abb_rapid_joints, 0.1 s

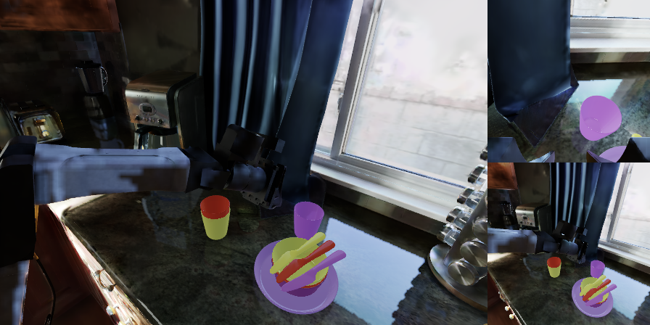R joints -15 112 96 -14 -5 -9, 545 -135 128, 86 -13 -49, -10 -99 8, 38. Camera 131 -381 490, 68 56 -47, 64 -77 2
MoveAbsJ [-14.9,111.8,96.4,-13.8,-5.5,-8.7], vmax, fine, tool0;
g_MoveTo 38.0;

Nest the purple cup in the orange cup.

MoveAbsJ [-16.1,115.4,99.3,-11.1,-7.9,-11.1], vmax, fine, tool0;
g_MoveTo 38.5;
